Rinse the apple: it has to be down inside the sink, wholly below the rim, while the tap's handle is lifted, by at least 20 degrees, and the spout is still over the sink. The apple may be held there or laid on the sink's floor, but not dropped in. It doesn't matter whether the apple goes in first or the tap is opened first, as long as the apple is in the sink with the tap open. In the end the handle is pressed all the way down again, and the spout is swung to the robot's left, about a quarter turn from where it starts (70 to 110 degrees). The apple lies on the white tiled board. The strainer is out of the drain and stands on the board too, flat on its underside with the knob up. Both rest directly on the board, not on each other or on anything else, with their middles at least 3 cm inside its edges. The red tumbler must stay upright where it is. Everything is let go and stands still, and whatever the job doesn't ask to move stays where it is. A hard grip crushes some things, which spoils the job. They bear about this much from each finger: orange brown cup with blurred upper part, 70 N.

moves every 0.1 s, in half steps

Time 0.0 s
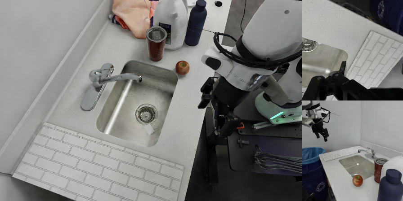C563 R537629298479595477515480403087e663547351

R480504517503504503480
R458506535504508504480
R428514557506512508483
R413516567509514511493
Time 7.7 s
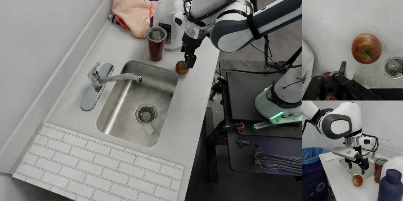C563 R534667382491600503503503400087e639544348

R506512502
R509498502
R511502502
R511506502
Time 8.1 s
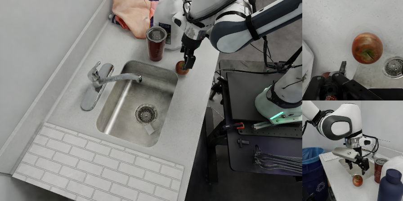C563 R534668382491600503503503400087e638544348

R511506502
R506502502
hold
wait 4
R503520505
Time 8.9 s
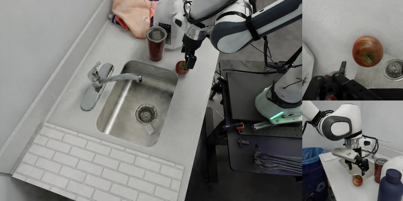C563 R535668382492600503503503400087e638544348

R506540511
R502556510
R493554505
R492548501
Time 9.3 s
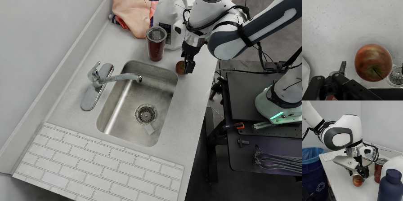C563 R536677384492600503503503400087e632544351

R492546501
R494528500
R496508502
R499496501
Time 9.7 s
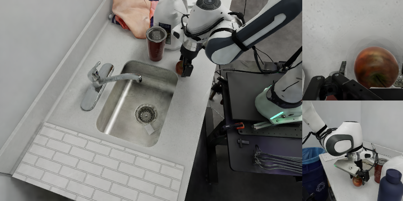C563 R535683384492600503503503400087e627545353

hold
hold
hold
R501500499500500500460
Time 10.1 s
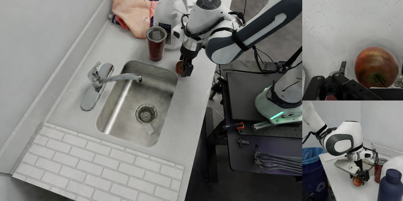C563 R535683384492600503503503400086e627545353

R503500500500500500460
R503500500500500500460
R500498500500500500460
R500498500500500500460
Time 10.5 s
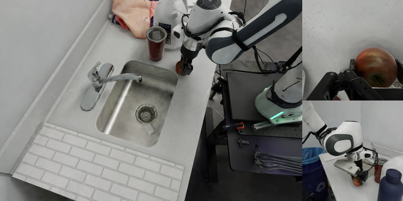C563 R535683384492600503503503400063e628544353

R501498499500500500460
R500466500500500500460
R499432499500500500460
R480412466
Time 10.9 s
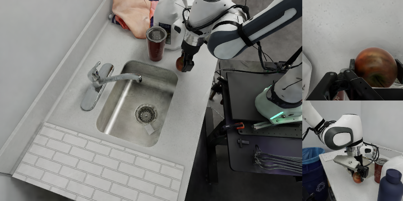C563 R535674384492600504503504400063e632544350

R460422430500496500490
R437464396
R431492394499498501490
R427506392499496501490
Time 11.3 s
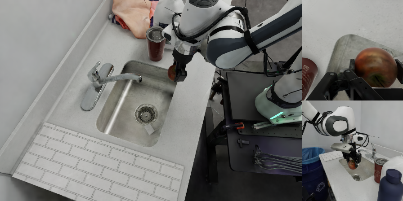C563 R523667363491600503506504400063e632544348

R424502393501496501490
R426496391501496501490
R428498391
R427508395501496501490
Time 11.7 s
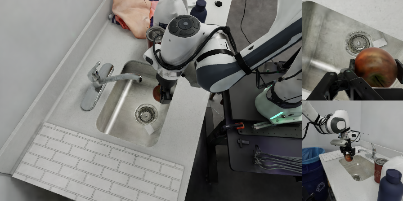C563 R509667342490599503509504400063e621546348

R427516395
R439548421501498501490
R452574452
R469598486
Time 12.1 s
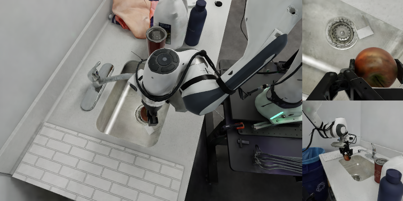C563 R497679325489599504511505401063e602553349

R479602497
R486600506
R485598505
R487582502
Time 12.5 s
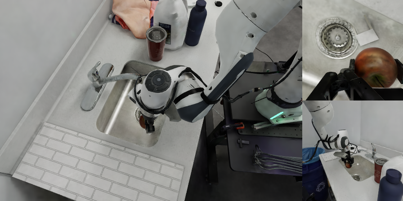C563 R495698325489599504511505401063e590561350

R487564502
R492526503
R494506500
R497494497
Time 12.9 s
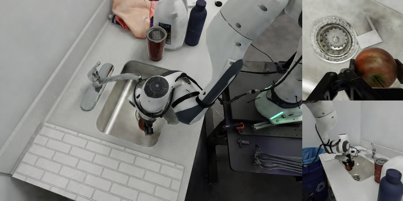C563 R494706325489599504511505401063e584565350

R500498500
hold
hold
hold
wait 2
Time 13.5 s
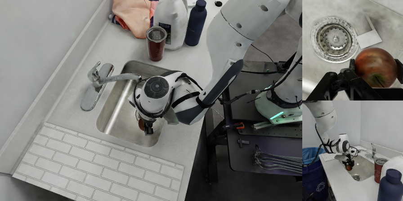C563 R494706325489599504511505401063e586564350

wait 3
R501466499
R503434497
R508390494
R512376492
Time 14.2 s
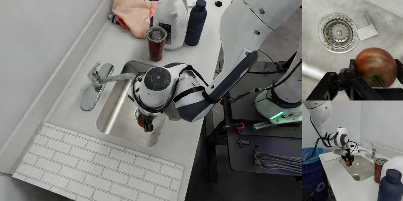C563 R494690325488599505511506401063e593558349

R503374476
R495380461
R471424421
R454460395498500496490
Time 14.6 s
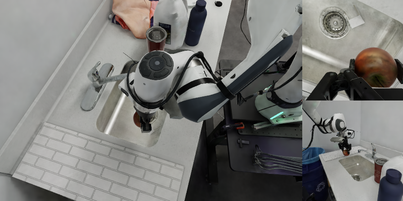C563 R491668313488599504511505401063e601554346

R440496375
R436500382498500496490
R438498386
R441498383498500496490
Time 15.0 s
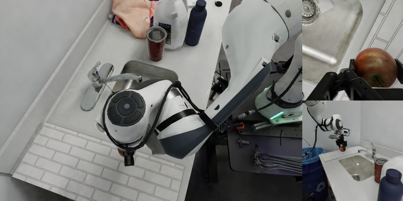C563 R479668287490600502511503401063e587565339

R449514404
R456528426
R475548467
R490556491
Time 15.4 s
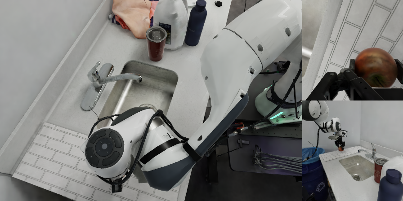C563 R472675273492600502511503401063e577576331

R498548506
R496538502
R499518499
R499506499
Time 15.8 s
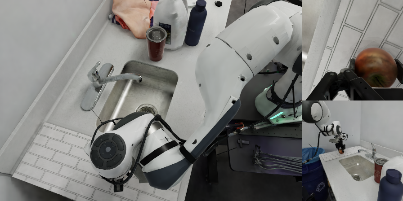C563 R472681274492600502511503401063e576579331

hold
hold
hold
hold
R499500501501500499520
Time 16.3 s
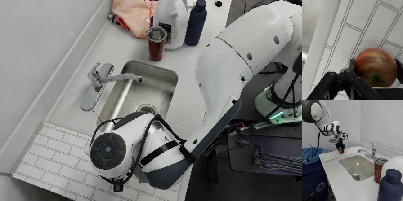C563 R472681274491600502511503401063e576578331

R500498500501500499520
R500466500500500500520
R501436499500500500513
R503400511500500497505
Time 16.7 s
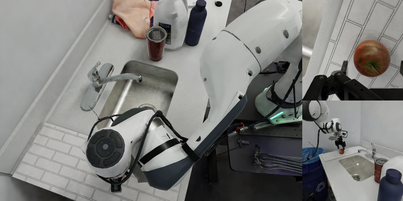C563 R471672274491600503511504401083e578576332

R501386520
R491408561499506499500
R484436596499512501500
R477462619499514504500
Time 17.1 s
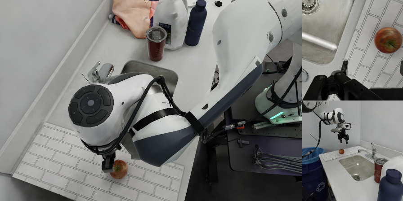C563 R468653289490599503504504400083e583569337

R480466616499512504500
R483464613499512504500
R480462613497512503500
R478464615497512503500
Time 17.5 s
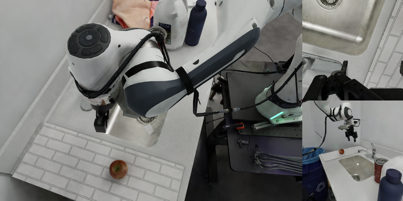C563 R463646312487599504495503400083e586564344

R480466613499512501500
R480464613500512503500
R478462615500512503500
R478462615497512503500
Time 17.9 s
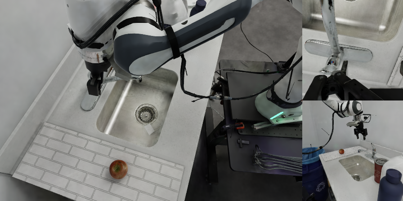C563 R458637340484599506484503401083e588563350

R480464613497512503500
R475492603497512503500
R471522592499510501500
R475558550
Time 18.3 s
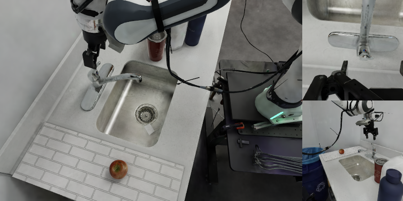C563 R454636360483598506476502403083e586564355

R481568515
R488564492
R490554499
R495528506
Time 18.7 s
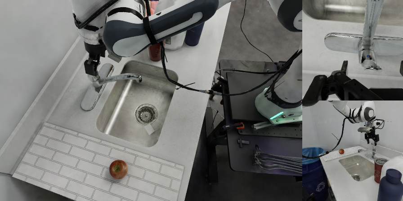C563 R450650362482598506476502403083e581569356

R499506501
R503494500
hold
hold
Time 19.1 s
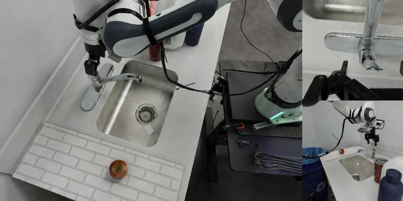C563 R450650363482598506476502403083e581569356

hold
hold
hold
R500500500500500500460
R500500500500500500460
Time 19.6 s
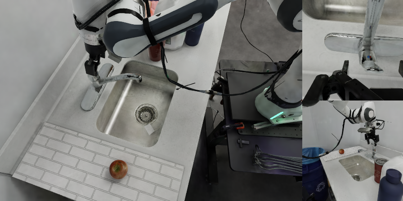C563 R450650363482598506476502403076e581569356

R500498500500500500460
R500498500500500500460
R500498500500500500460
R500498500500500500460
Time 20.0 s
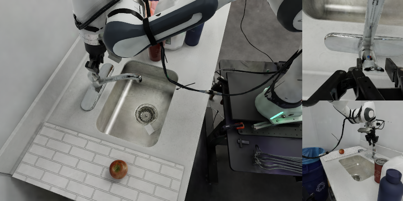C563 R450650363482598506476502403038e582568356

R508504497503500508460
R517510496507500517467
R524518494509500526468
R527520494510500528468
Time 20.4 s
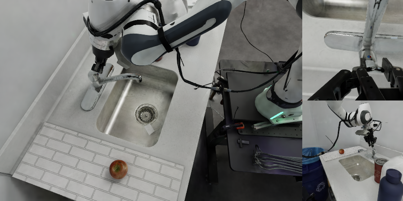C563 R453651362470595510475502403032e589562355

R527524494510500528468
R527528494510500528490
R525530496510500528490
R524530497510500525490
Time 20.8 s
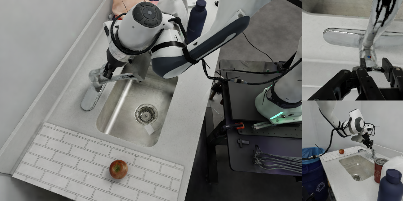C563 R456654361452587516475503403032e596557353

R517524499506500511490
R509516502
R503510503
R503510503
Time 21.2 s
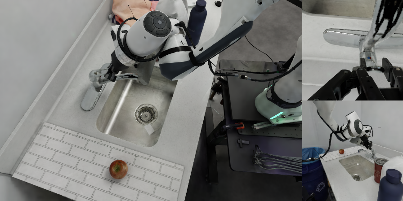C563 R458656360447583518475505403032e597556352

R503510503
R503510503
R503510503
R503510503
R503510503
R503510503
R503510503
R503510503
R503510503
R503508503499500499516
R503506503499500499516
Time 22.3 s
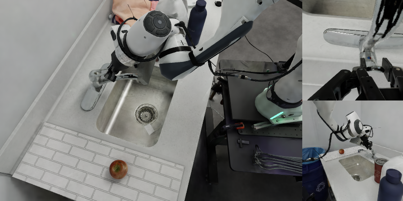C563 R458656360447583518475505403032e597556352

R534506495497500492516
R563502484495500488510
R591498458489508482500
R597498447485516478500
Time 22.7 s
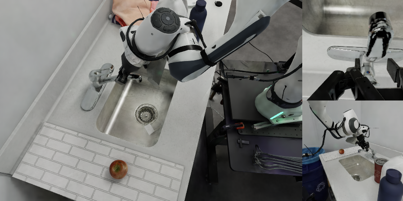C563 R472657356457589515471502404047e604552351

R558504429479530484500
R517502421477542493500
R477506421477548501500
R459504429480548504500
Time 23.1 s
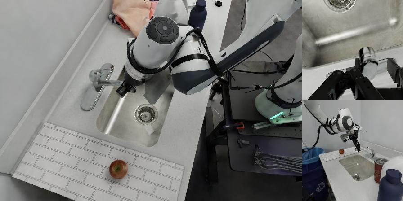C563 R475657340465593511442488419048e605552348

R443500441483548507500
R437502444483550507500
R432502450481550507500
R428502458482548505500
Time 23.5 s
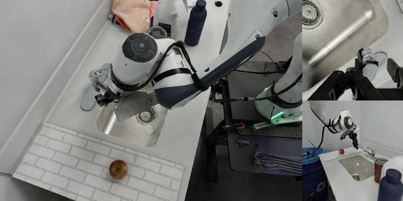C563 R462657329465593511418475449048e594558344

R424500465482548505500
R420498469483550507500
R415500478482550508500
R411500485481548507500
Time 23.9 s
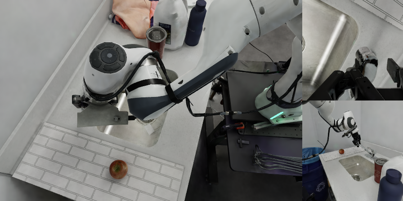C563 R446658323465593511407466487048e583568339

R415500497482546505500
R422498503483546504500
R438498504488536505500
R451498504490526505500
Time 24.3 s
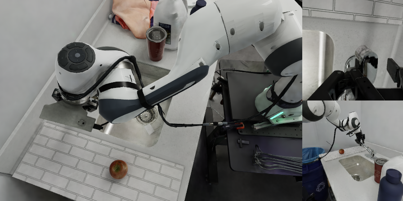C563 R432658323465593511409463518048e572581337

R476498503496514502500
R492498501
hold
hold
